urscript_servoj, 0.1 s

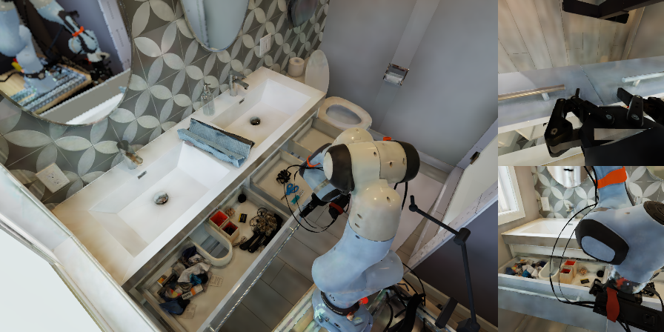R joints -35 14 -4 -150 61 155 -102, 326 -236 -104, 26 23 -94, -13 97 20, 84. Camera -9 426 1043, 48 -43 -76, -67 -74 0
servoj([-0.6120, 0.2394, -0.0742, -2.6196, 1.0596, 2.6998, -1.7734])
rq_move(0)

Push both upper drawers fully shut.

servoj([-0.5832, 0.2645, -0.0579, -2.5830, 1.0503, 2.7097, -1.7013])
rq_move(1)
